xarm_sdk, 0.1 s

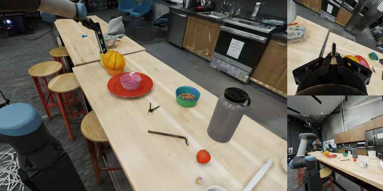R 606 397 231, 61 -38 -69, -16 -92 36, 15. Camera -4 -547 522, 60 52 -61, 66 -75 0
arm.set_servo_cartesian([606.3, 397.5, 231.2, 152.9, -38.7, 7.8])
arm.set_gripper_position(152)

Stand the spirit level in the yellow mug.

arm.set_servo_cartesian([605.6, 390.3, 208.4, 152.8, -38.4, 7.8])
arm.set_gripper_position(3)
